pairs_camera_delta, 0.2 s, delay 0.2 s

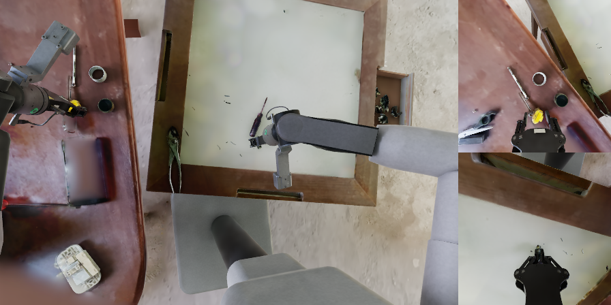R 92 -33 861, -18 6 98, -97 17 -18, 6. L -386 -117 659, -8 -10 99, 86 50 12, 49. Camera 849, 17 -5 -98

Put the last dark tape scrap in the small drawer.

R: position x=+3 y=-1 z=-17 grip=-6 | L: position x=+4 y=+0 z=-25 rotation rx=+0.1 ry=+0.1 rz=+0.0 grip=+1
